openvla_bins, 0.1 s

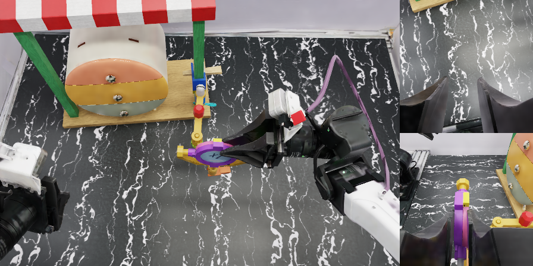R 52 23 645, -100 -6 1, 5 -89 45, 16. L -263 107 634, 20 -47 86, 97 21 -11, 36. Camera 853, 0 -44 -90

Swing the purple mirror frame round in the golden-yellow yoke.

128 128 128 128 128 128 2 128 128 128 128 128 128 101
